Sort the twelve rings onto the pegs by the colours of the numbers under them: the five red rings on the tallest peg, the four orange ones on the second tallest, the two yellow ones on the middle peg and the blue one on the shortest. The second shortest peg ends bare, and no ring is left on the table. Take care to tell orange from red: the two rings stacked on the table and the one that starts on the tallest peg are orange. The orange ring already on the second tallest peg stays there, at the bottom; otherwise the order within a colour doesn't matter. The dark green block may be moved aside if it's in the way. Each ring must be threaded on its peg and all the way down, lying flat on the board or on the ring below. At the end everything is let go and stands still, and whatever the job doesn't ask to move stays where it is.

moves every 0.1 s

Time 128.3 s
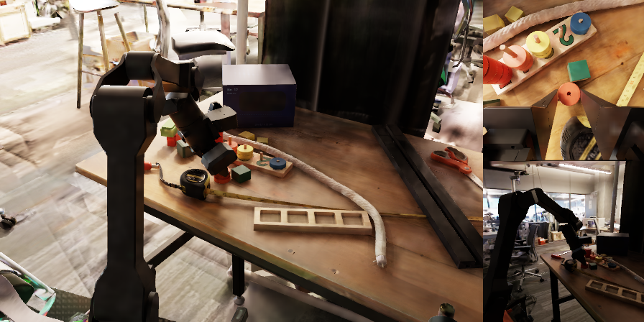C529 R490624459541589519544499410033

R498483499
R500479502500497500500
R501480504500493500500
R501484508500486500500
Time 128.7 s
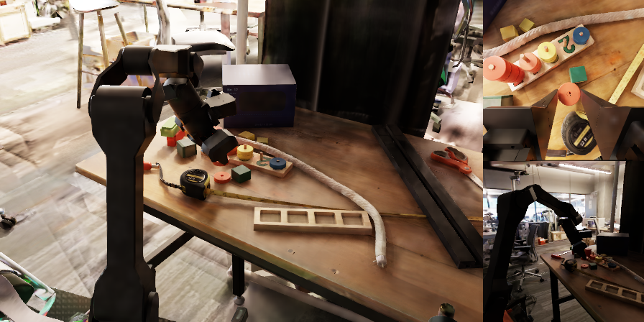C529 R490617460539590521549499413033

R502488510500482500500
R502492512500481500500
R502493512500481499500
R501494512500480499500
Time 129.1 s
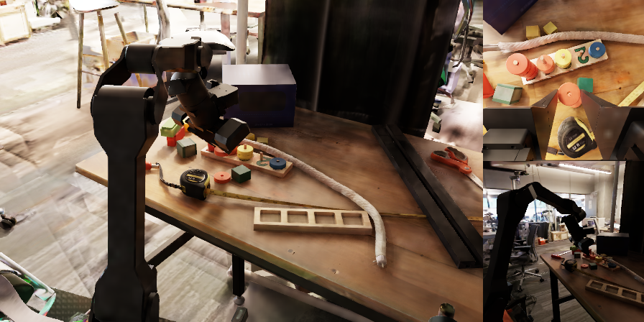C529 R491614465532590530570499429033

R501495512500480500500
R502496512500481500500
R502497512500481500500
R501498511500481499500
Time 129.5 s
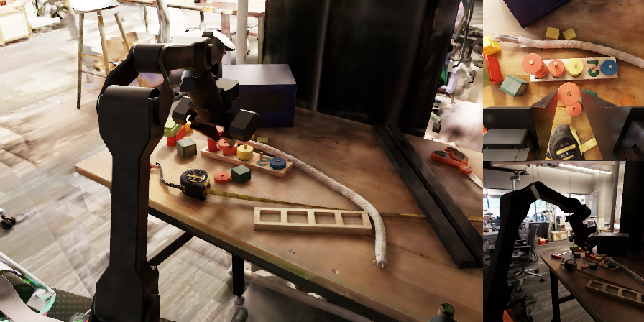C529 R492612470522590538587499450033

R501498511500480499500
R502499511500480499500
R502499512500481500500
R501499507500489500500
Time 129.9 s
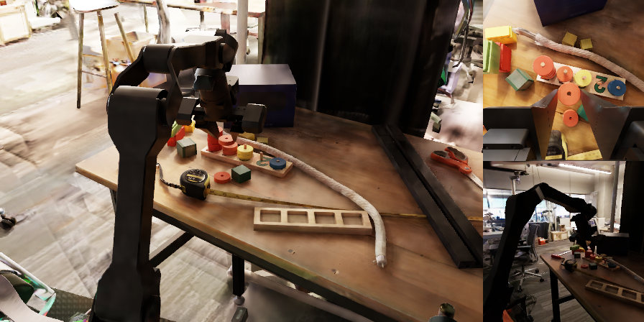C529 R492612474511590543597500475033

R500499506500490500500
R500500507500488500500
R501499508500487500500
R501500507500488500500
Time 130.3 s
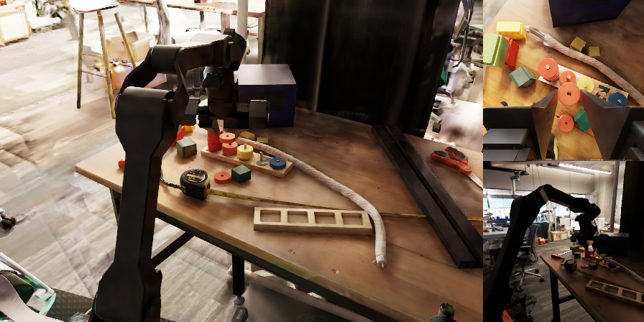C529 R492612477504590544599500490033

R501499506500490499500
R501499506500490499500
R500500505500491500500
R500500504500492500500
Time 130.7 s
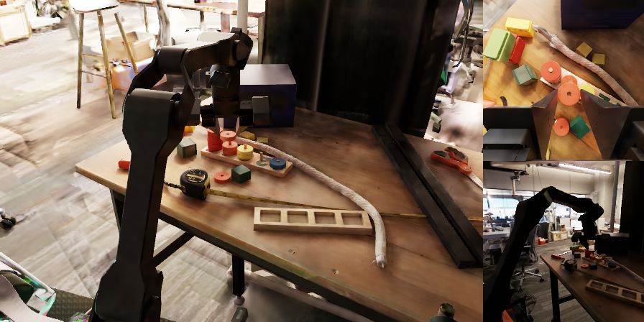C529 R493612479499590544600500503033

R500500504500493500500
R501499504500493500500
R500499505500492500500
R501500504500493500500
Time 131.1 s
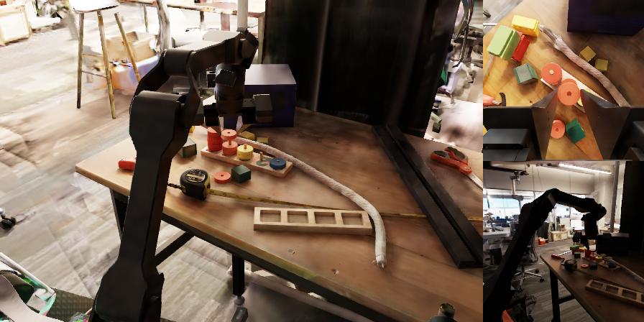C529 R493612481494590544599500513033

R500500503500495500500
R500499503500494500500
R500500504500493500500
R501500504500493500500
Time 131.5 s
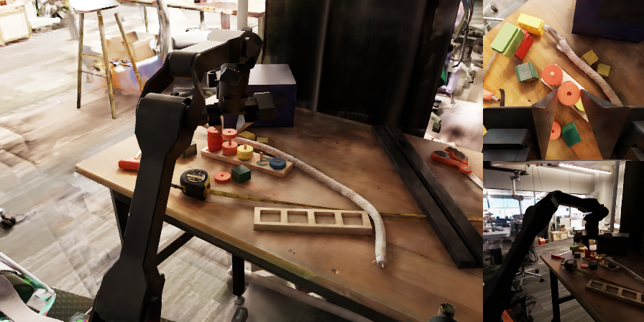C529 R493612482490590543598500522033

R501499504500493500500
R500499504500493500500
R500500503500495500500
hold
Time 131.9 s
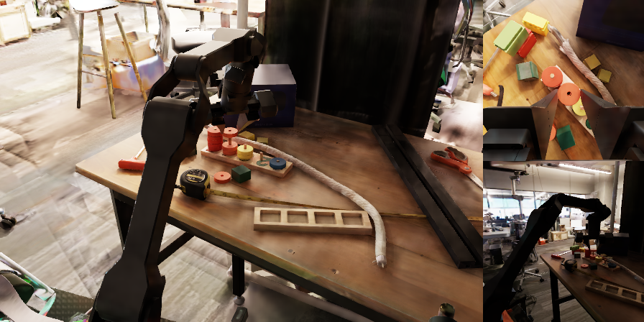C529 R493613483487590542596500530033

hold
hold
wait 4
R500501499
R500503500
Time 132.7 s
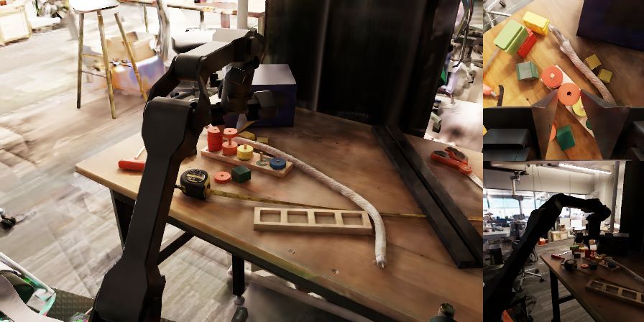C529 R493613483486590542595501530033

R500503500
R500503500
R500505499
R500504500
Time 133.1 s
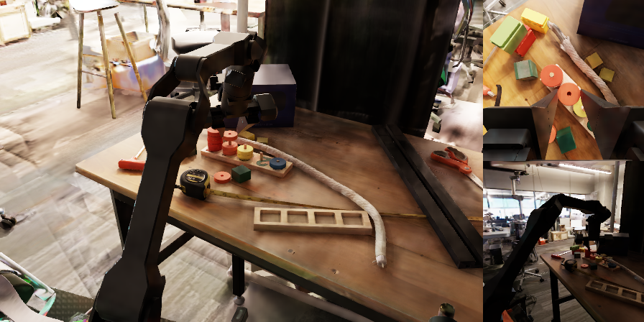C529 R493615483486590542595501530033

R500503500
R500503500
R500504500
R500503500
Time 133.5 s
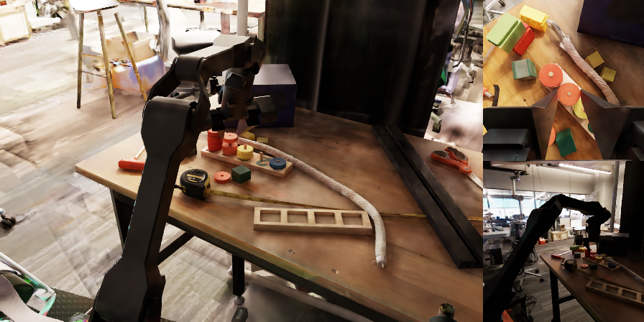C529 R493616483486590542595501530033

R500504500
R500504500
R499504500
R500504500
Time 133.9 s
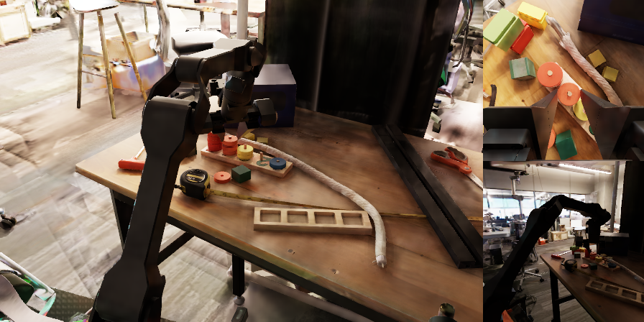C529 R493618483486590542595501530033

R500504499
R500504500
hold
hold
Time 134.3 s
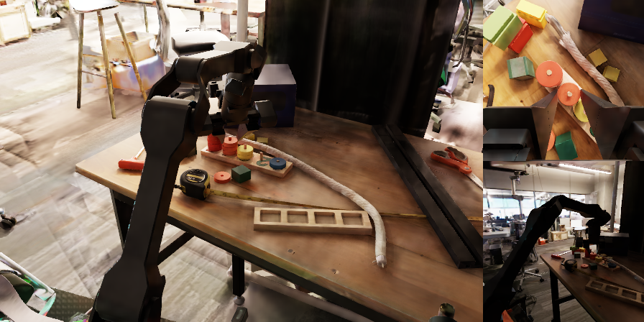C529 R493619483486590542595501530033

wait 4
R500499500500500500514
R500500499500500500512
R500500500500500500507
R500501500500500500495
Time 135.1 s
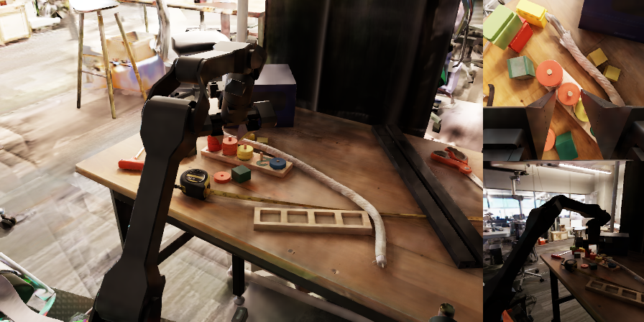C529 R493619483486590542595501530041

hold
hold
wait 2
R500492499
R500484499
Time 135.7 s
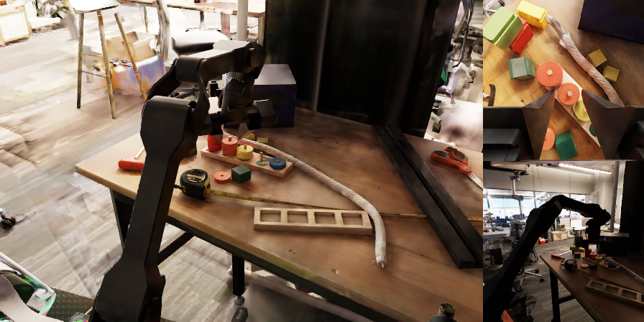C529 R493617483486590542595501530042

R500478499
R499480499500502500500
R500482497500505500500
R500482495500508500500
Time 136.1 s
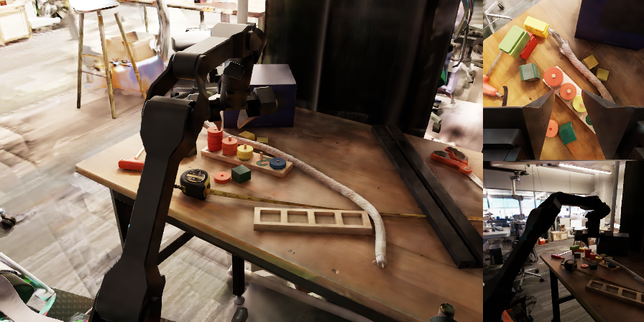C529 R493609482488590543597501525042

R500483492500512500500
R499484490501516500500
R499489488501519500500
R499493488501520501500
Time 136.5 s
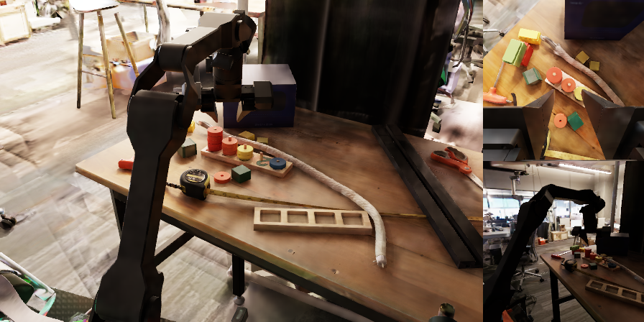C529 R493603479498589545600500503042

R499497487501520501500
R499500487501519500500
R500502487500519500500
R499503487500520500500
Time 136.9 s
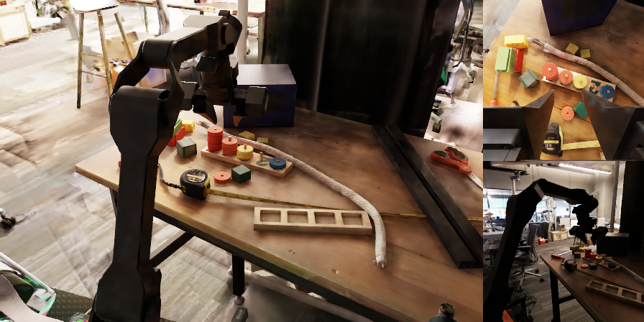C529 R492603473510589544597500476042

R499505487501520500500
R499507487501520500500
R500508488501519500500
R500507489501518500500
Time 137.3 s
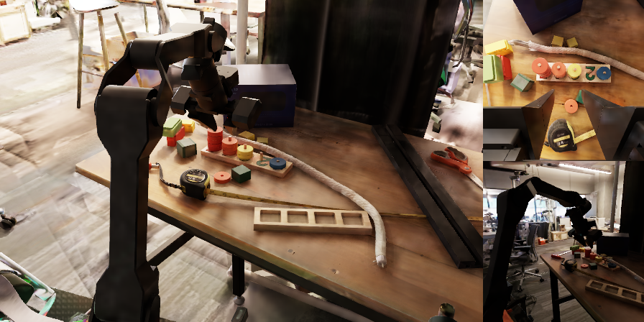C529 R492606468523589540587500451042

R499505493501512500500
R499506493500510500500
R500506493500511500500
R500507493500511500500
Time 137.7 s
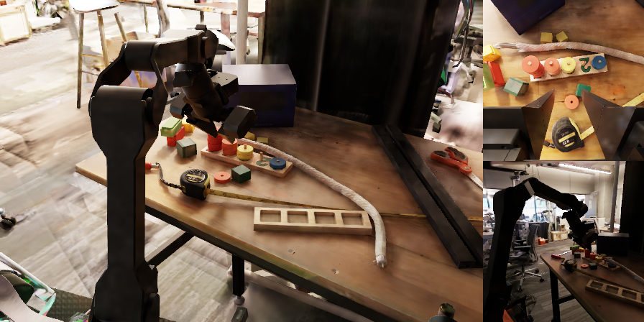C529 R491608465529589536578500438042

R500506494500509500500
R500505495500507500500
R500505496501507500500
R500505495501507500500
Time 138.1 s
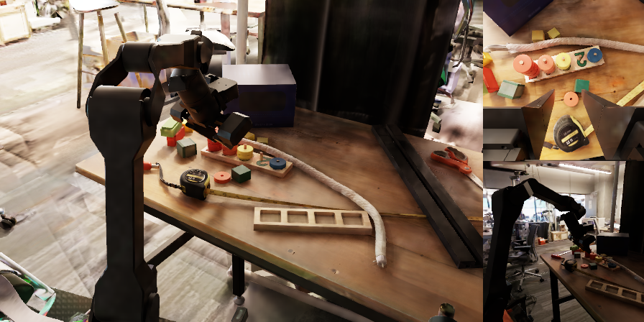C529 R491611463533588533571500430042

R500505496500506500500
R500504497500505500500
R500504497500505500500
R500504497500504500500
